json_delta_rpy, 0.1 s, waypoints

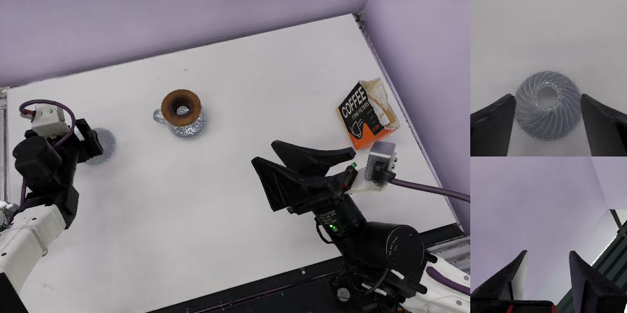R 269 -94 355, 88 36 32, -48 67 56, 56. L 514 299 100, 91 -1 -41, -1 -100 0, 66. Camera 138 -3 781, 31 -8 -95, -25 -97 0

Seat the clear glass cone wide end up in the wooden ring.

{"right": {"position": {"x": 0.8, "y": -0.9, "z": 0.3}, "rotation": {"roll": -0.1, "pitch": 0.1, "yaw": 0.3}}, "left": {"position": {"x": 10.5, "y": 1.9, "z": -12.1}, "rotation": {"roll": 0.1, "pitch": -0.1, "yaw": 0.0}}}
